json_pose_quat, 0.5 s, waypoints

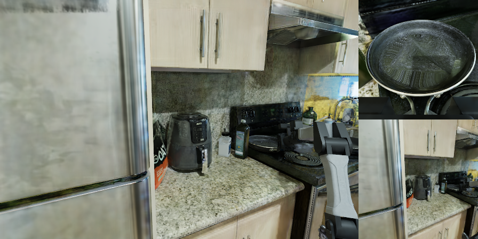R 496 -312 36, 83 -28 -49, -34 -94 -3, 23. Camera -248 652 453, 91 -36 -20, -37 -93 0
{"arm": {"position": [0.496, -0.312, 0.036], "rotation": [0.075, 0.848, -0.155, 0.501], "gripper": 0.023}}

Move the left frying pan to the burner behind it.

{"arm": {"position": [0.498, -0.321, 0.025], "rotation": [0.088, 0.861, -0.173, 0.470], "gripper": 0.000}}
